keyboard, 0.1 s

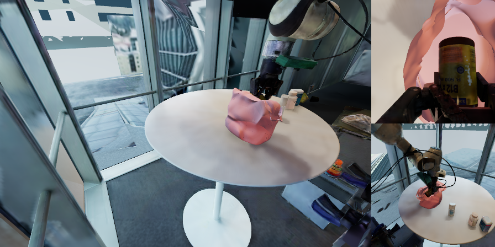R 295 245 569, -13 99 -8, -94 -15 -30, 48. Camera 382, -2 51 86, 100 4 0

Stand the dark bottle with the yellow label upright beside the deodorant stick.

> d13 r15 w7 i2 q3 j1 x41
